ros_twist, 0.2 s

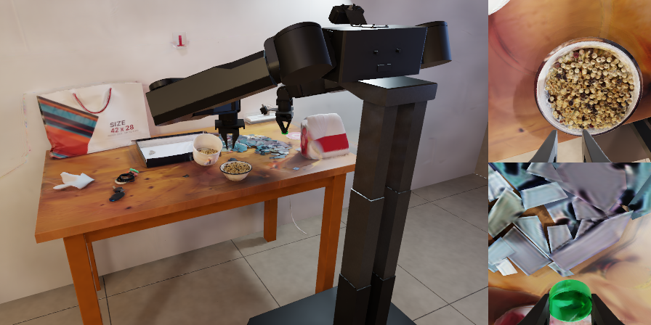R 568 -106 83, -1 -6 -100, 78 -62 3, 27. L 386 227 124, 7 -3 -100, -33 -94 0, 16. Camera -758 692 598, 83 -38 -40, -41 -91 0

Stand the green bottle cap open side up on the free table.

right_twist: {linear: {x: -0.035, y: 0.143, z: -0.001}, angular: {x: 0.04, y: -0.04, z: -0.29}}
right_gripper: {position: 0.025}
left_twist: {linear: {x: 0.000, y: 0.000, z: 0.000}, angular: {x: 0.00, y: 0.00, z: 0.00}}
left_gripper: {position: 0.017}
